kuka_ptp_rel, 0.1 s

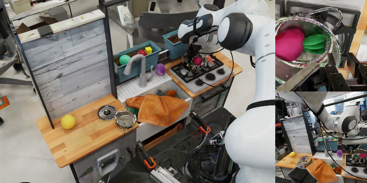R joints -38 67 12 -69 -5 143 -39, 683 -361 103, 18 5 -98, -16 99 2, 27. Camera -83 422 992, 59 -36 -72, -52 -85 0

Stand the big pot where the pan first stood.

PTP_REL {A1 0.00, A2 0.23, A3 -0.01, A4 0.00, A5 -0.03, A6 0.22, A7 -0.01}
GRIP(28.2)
